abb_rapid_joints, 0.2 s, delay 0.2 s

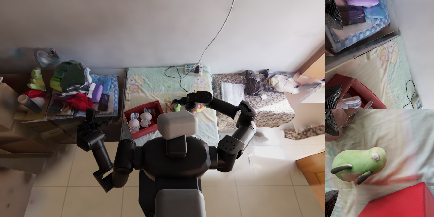R joints -68 -43 84 -97 43 -20 54, 499 -71 111, 33 28 -90, 8 94 32, 92. L joints 13 16 46 -133 -18 54 -80, 374 448 222, 75 -29 -59, -38 -92 -3, 92. Camera -187 48 1382, 46 1 -89, 0 -100 -1
T_ROB_R: MoveAbsJ [-68.1,-42.6,84.0,-97.0,42.5,-19.9,53.7], vmax, fine, tool0;
T_ROB_R: g_MoveTo 92.4;
T_ROB_L: MoveAbsJ [12.8,16.1,45.8,-132.8,-17.8,53.9,-80.2], vmax, fine, tool0;
T_ROB_L: g_MoveTo 92.4;

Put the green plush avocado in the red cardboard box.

T_ROB_R: MoveAbsJ [-67.3,-43.4,84.1,-96.4,44.6,-20.8,53.2], vmax, fine, tool0;
